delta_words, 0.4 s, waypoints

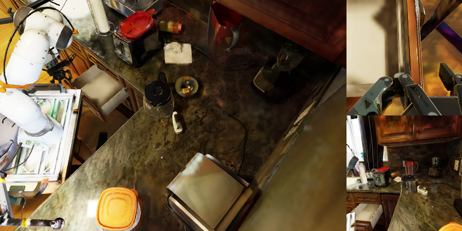R -689 1300 857, 31 88 -36, -69 -5 -72, 46. Camera 1446, 0 90 45, 100 0 0

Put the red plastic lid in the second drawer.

R right 83 up 80 away 9 tipaway 24 cw 8 tipright 5 close 6
